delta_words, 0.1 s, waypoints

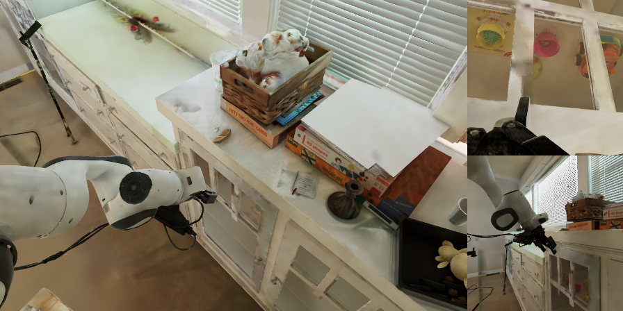R -97 803 525, 33 79 52, -85 0 53, 80. Camera 1081, 0 77 63, 100 0 0

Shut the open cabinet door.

R left 2 up 3 near 1 tipaway 0 open 8
